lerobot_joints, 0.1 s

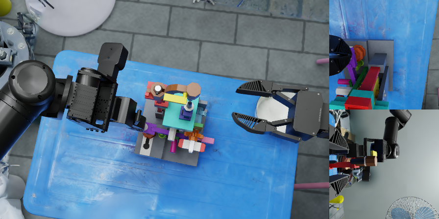R joints -11 -58 49 -89 -50 -35 51, 353 -134 293, 18 98 -1, 98 -18 -1, 42. L joints -31 29 -46 -82 115 66 53, 344 60 97, -7 -37 -93, -17 -91 38, 0. Camera 172 0 1089, 21 0 -98, 1 -100 0
{"right_j1.pos": -10.9, "right_j2.pos": -58.1, "right_j3.pos": 49.4, "right_j4.pos": -89.5, "right_j5.pos": -49.6, "right_j6.pos": -34.6, "right_j7.pos": 51.2, "right_grip.pos": 45, "left_j1.pos": -31.1, "left_j2.pos": 29.3, "left_j3.pos": -45.7, "left_j4.pos": -82.4, "left_j5.pos": 114.6, "left_j6.pos": 66.2, "left_j7.pos": 53.2, "left_grip.pos": 0}

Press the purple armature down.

{"right_j1.pos": -10.9, "right_j2.pos": -58.1, "right_j3.pos": 49.4, "right_j4.pos": -89.5, "right_j5.pos": -49.6, "right_j6.pos": -34.6, "right_j7.pos": 51.2, "right_grip.pos": 45, "left_j1.pos": -31.7, "left_j2.pos": 33.7, "left_j3.pos": -43.4, "left_j4.pos": -83.5, "left_j5.pos": 117.6, "left_j6.pos": 69.5, "left_j7.pos": 51.4, "left_grip.pos": 42}
